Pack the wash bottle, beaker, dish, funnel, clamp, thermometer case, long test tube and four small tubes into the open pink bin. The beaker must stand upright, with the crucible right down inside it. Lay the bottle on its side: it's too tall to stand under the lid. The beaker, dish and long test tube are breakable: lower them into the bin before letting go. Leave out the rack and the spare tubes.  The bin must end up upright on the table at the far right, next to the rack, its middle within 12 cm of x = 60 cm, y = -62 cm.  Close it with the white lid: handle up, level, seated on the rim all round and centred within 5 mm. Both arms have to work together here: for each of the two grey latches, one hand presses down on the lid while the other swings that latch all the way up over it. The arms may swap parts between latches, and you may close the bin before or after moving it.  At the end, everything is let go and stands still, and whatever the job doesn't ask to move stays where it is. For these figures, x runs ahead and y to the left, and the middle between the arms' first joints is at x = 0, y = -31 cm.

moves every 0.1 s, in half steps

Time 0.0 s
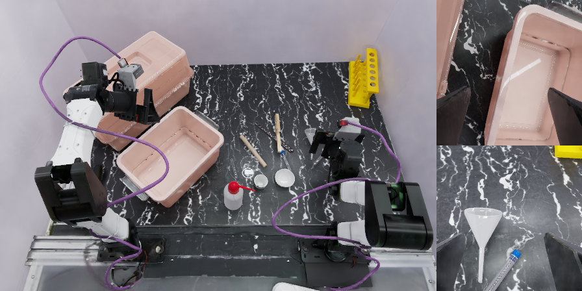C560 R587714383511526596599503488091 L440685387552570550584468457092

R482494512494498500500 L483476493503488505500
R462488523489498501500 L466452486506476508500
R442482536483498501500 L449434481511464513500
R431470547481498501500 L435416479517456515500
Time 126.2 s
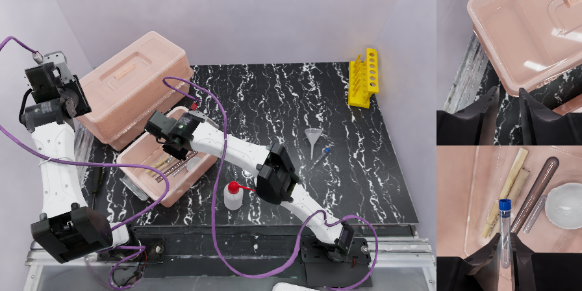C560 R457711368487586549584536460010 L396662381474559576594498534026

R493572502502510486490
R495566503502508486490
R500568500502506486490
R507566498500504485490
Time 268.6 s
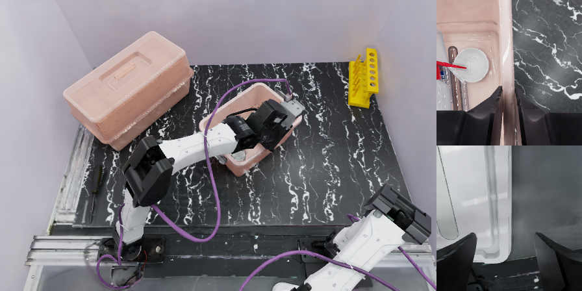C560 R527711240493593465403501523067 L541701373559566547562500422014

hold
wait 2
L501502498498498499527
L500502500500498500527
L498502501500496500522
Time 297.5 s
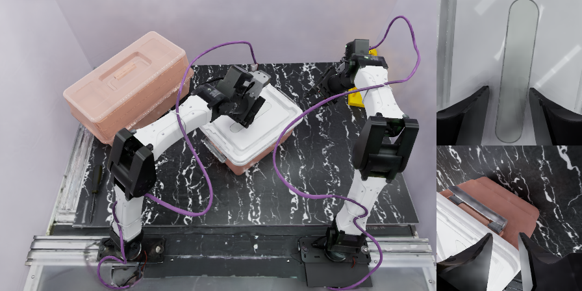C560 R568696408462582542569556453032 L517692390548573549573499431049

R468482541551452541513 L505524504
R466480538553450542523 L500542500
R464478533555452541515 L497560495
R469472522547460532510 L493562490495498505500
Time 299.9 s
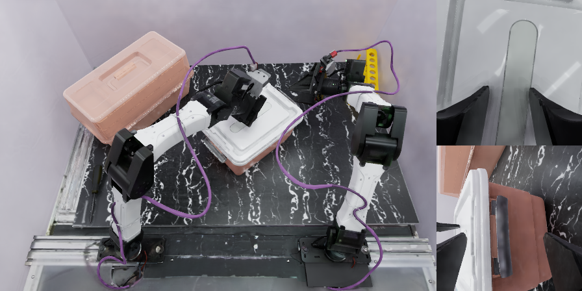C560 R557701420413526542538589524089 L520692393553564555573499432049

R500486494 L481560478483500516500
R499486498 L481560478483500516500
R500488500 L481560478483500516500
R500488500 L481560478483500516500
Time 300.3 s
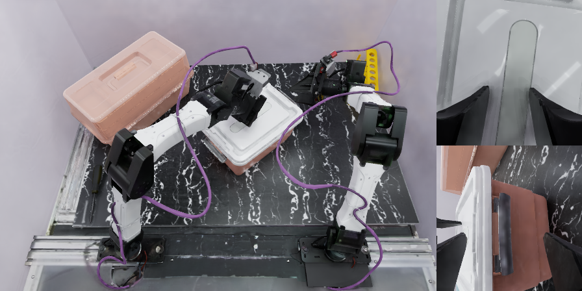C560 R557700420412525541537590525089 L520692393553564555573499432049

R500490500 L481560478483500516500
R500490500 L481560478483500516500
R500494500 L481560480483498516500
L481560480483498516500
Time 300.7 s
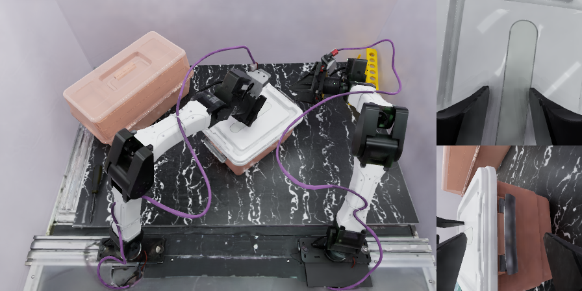C560 R557698420412524541537589527089 L520692393553564555573499432049

R501506502 L481560478483498516500
R501506502 L481560478483500516500
R501506502 L481560478483500516500
R499506502 L481560478483500516500
R499506502 L481560478483500516500
R499506502 L481560478483500516500
R499506502 L481560478483500516500
R491506495 L481566478483500516500
R482506489 L481572478483500516500
R472506482 L481576478483500516500
R465496478 L481582478483498516500
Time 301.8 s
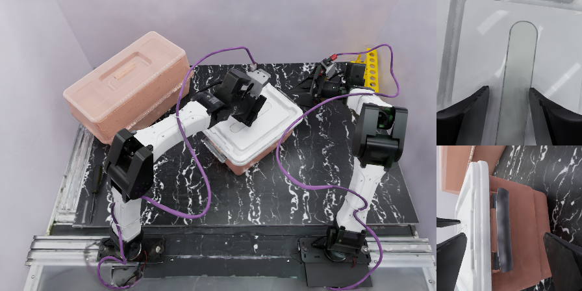C560 R557702417413525542537590523089 L520692394554563556573499432049

R460484480 L479586477482500518500
R454478481507498498500 L479592477481500517500
R450480479507498498500 L478592475480500519500
R450486479 L478590475479500521500
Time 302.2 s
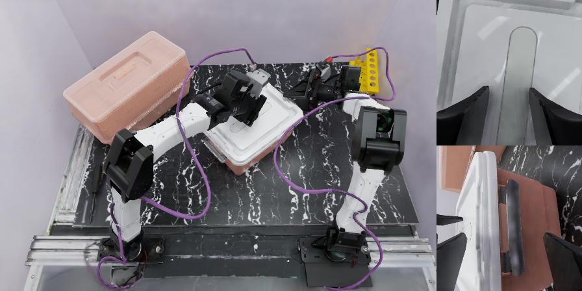C560 R551701414413526542538590524089 L521692394555560558573499432049

R465488486 L475590472477500523500
R476488495 L475590472477500523500
R488476505 L480590476477500523500
R493468504 L483590479477500523500
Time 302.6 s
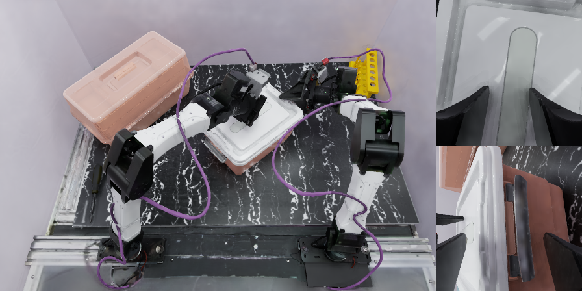C560 R549700412413526542538589524089 L521692395555560558573499432049

R493458504 L488590482477500523500
R495448505 L494590486477500523500
R494442507 L495590488477500523500
R494438507 L494590486477500523500
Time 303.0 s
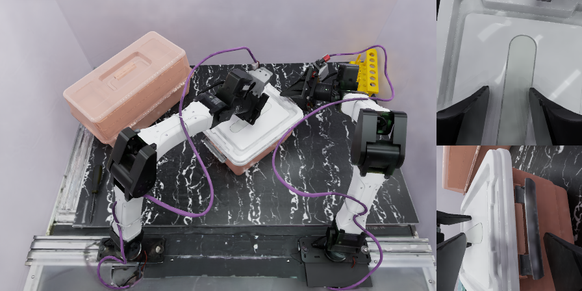C560 R549697413413526542538589524089 L523692396555560558573499432049

R489442501 L488590482474500524500
R483444495 L484590477474500524500
R475440487 L480590474474500524500
R468436481505496504500 L477590473474500524500
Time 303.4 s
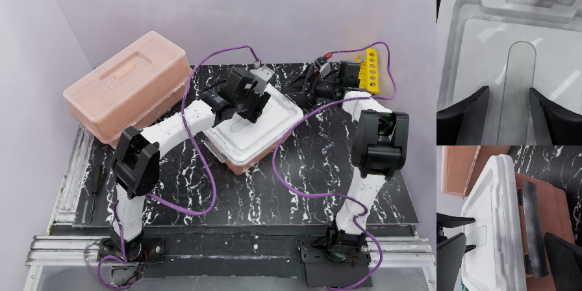C560 R550695413415528545541588522090 L524692397555560558573499432049

R460434474505494505500 L477590473474500524500
R450436465504490507500 L477590471474500524500
R443440459500488508500 L477590471474500524500
R443446461497486510500 L477590473476500524500
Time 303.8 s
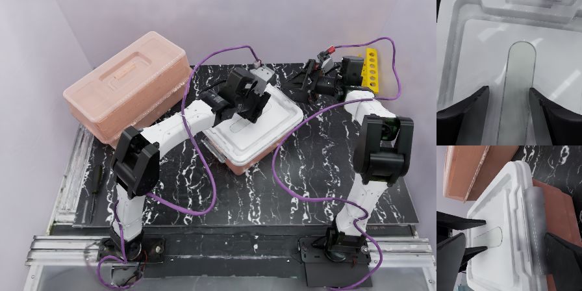C560 R549688413417528549544586525091 L525692397555560558573499432049

R448452464495486509500 L477590471475500522500
R450448465495484511500 L477590473475500522500
R465442476495482511500 L463590460475500522500
R479438486495482511500 L450590450476500524500
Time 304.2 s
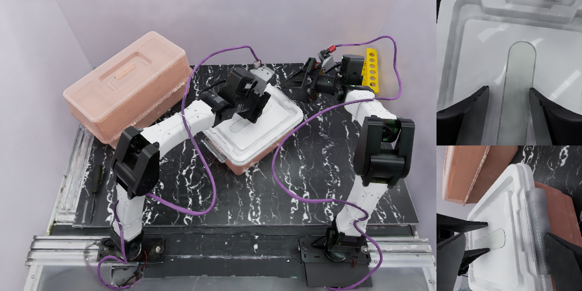C560 R548686413418529550544586523091 L524692397556559558573499432049

R479438488497480512500 L450590450476500524500
R489448495497482512500 L451590453474498526500
R501474502494488507500 L456590456471500527500
R508486509495490505500 L458592457471500527500
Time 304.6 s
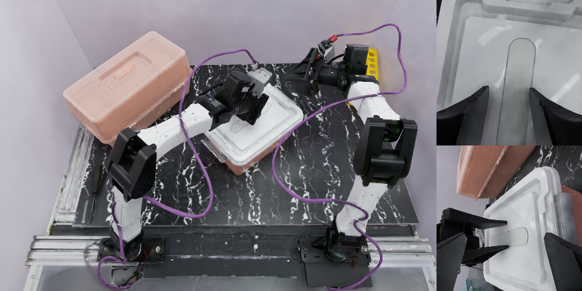C560 R547676412414525545540588527091 L524692396557557559573499432049

R507498510495492503500 L458592457471500529500
R513510512493494504500 L456592458471500529500
R515512513493496504500 L456592458471500529500
R515508515495496503500 L458592459471500529500
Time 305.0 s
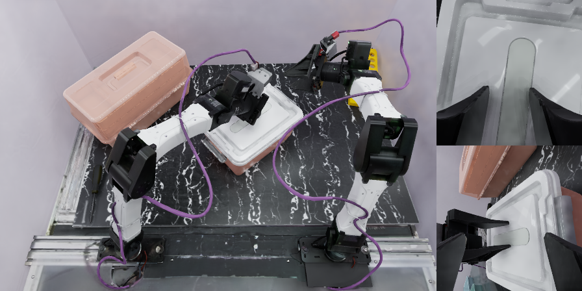C560 R549675414414525544539588526091 L524692396557557559573499432049

R515504515497496503500 L458592457471500529500
R513502514498494501500 L458592457471500529500
R511504513497494503500 L456592458471500529500
R507508510495494503500 L456592458471500529500
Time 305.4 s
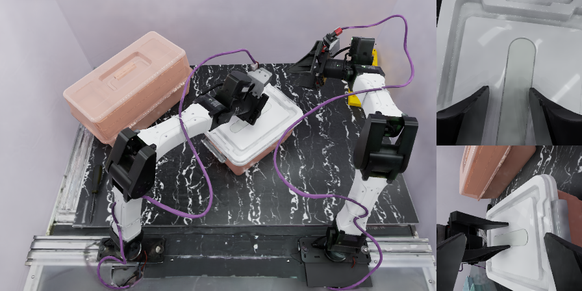C560 R551674416414525544539588527091 L524692396557557559573499432049

R503512505495496503500 L458592457471500529500
R501512502495496503500 L458592459471500529500
R501512504 L458592457471500529500
R501512504 L458592457469500529500
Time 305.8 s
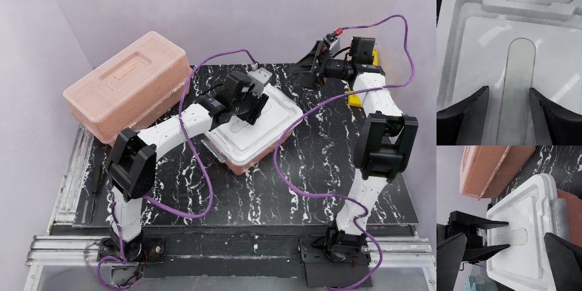C560 R551674416414525544539588526091 L524692396557557559573499432049

R501510504 L458590457471500529500
R501510504 L458592457471500529500
R501506504 L456592458471500529500
L458592459471500529500
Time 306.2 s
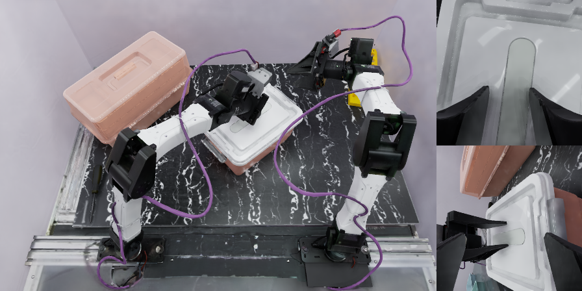C560 R551676416413525542538589525091 L524692396557557559573499432049

L458592457471500529500
L458592457471500529500
L458592459471500529500
L458592457471500529500
L458592457469500529500
L464564465470498527500
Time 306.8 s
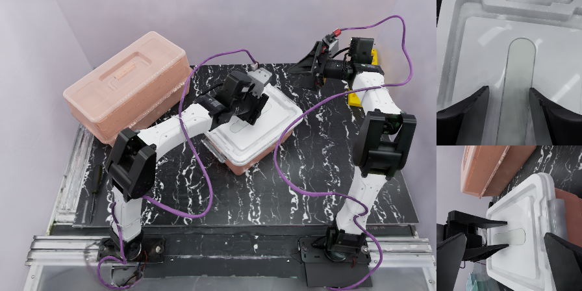C560 R551675416413525542538589525091 L524692396557557559573499432049

L473538471471498523500
R482504491504500485500 L479510479469496520500
R464510479509498469500 L488484490475496516500
R451514474513498454500 L484460489479496509500
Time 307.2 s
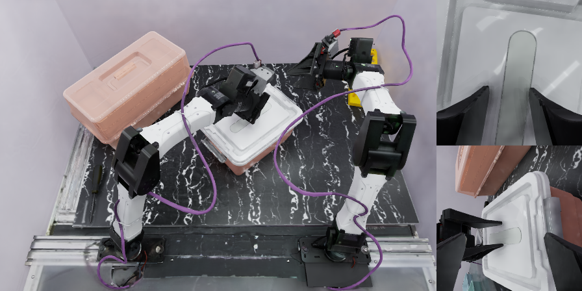C560 R551678416414530542542587526091 L523692395551567554574498432049

R441510467516498444500 L481432486485496500500
R444500463517498447500 L464418473492496491500
R457490467519498449500 L453404468500496485500
R472488473518502453500 L438396464504496480500
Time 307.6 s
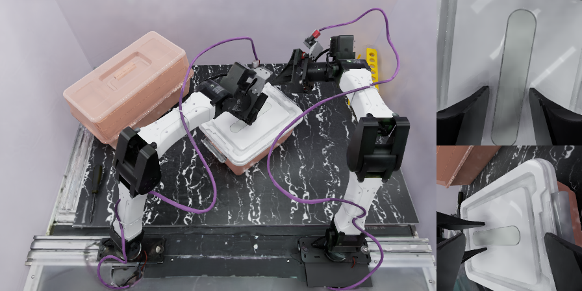C560 R542680411421546540559574532091 L518691390547574548575495434049

R485490481514502465500 L444392472508496479500
R483496481512502464500 L447384475511496476500
R477494477512502464500 L447392473511496476500
R474490476515500461500 L438404464508496479500
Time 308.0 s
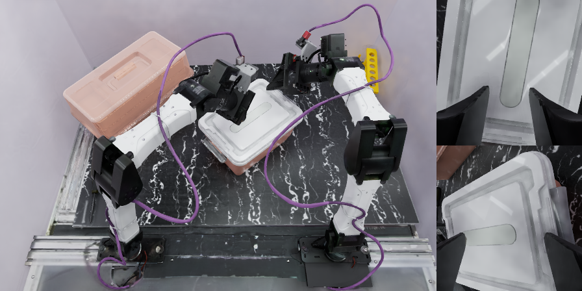C560 R539683409428557541569563534091 L509682385550572549576491436049

R476482476515500469500 L449412473509498482500
R479478479516500467488 L449404473510498480500
R483480481516502465488 L447406468510498480500
R479482479517502461492 L437410459507498481500
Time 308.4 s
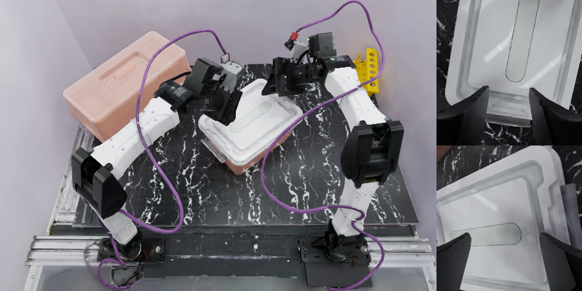C560 R535684407436565541577552538079 L501675380551570550577489437049

R481482478515500469500 L447416468507498481500
R478480475517500463489 L447412468510496480500
R478482475519500455489 L445416466508494477500
R483480479517502463492 L456434473505494481500
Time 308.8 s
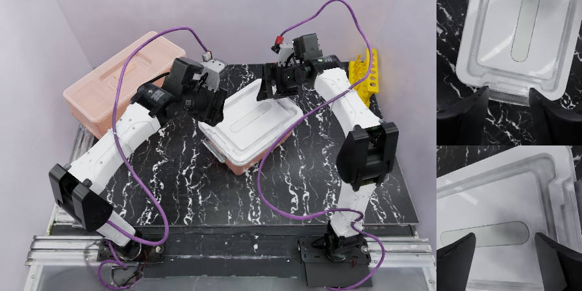C560 R530686404446573542583538542069 L492668375553567552578485440049

R475482472518500457488 L453426474507486475500
R479486471519500454488 L455422477509478469500
R479490471522502446484 L456434479508472465500
R475492470523500442492 L461432485511468462500
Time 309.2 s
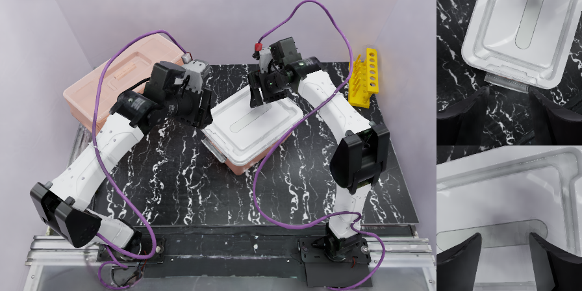C560 R524687399459580543586518547053 L485664370553564556583477448049

R486502477519502455494 L478438498513462460500
R503510488515506469500 L490444512515456461500
R518522501510510480500 L498452520515452461500
R524532503508510486500 L502454523517452463500
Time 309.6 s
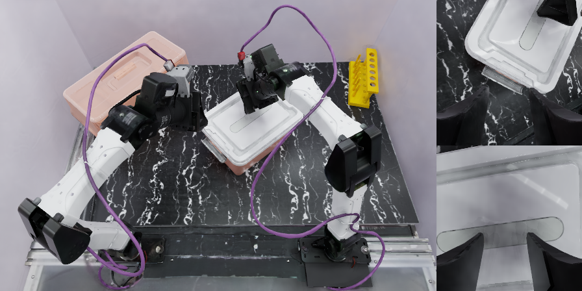C560 R521690396469584545587505550050 L482666369548560564588467466049

R515530504507508490500 L510460524519454462500
R509522505510506494500 L511462526521454462500
R506510508511504497500 L511466528521454462500
R507516506511504497500 L510464530522454460500
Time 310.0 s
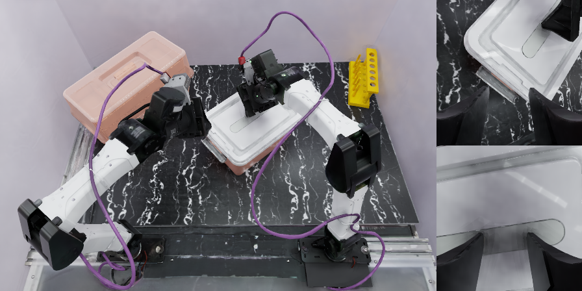C560 R521693396471583547587503549050 L483671369539557572590460483049

R506522502507504496500 L512464530522454458505
R509530498505504495500 L513468529523452457505
R509550496502506494500 L511468526523454457507
R510568494500506492500 L510470524523454457500
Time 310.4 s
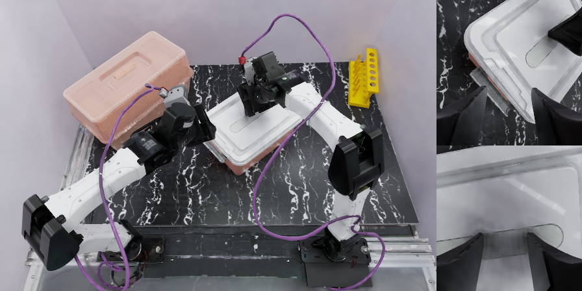C560 R521693398469580551587503549050 L485679369530553579587451499055

R511568491496506491500 L505470520523452455509
R512568487493506490500 L503470518524452453506
R514568481487504488500 L499470512524452451510
R515568477485504487500 L495470511525454449507
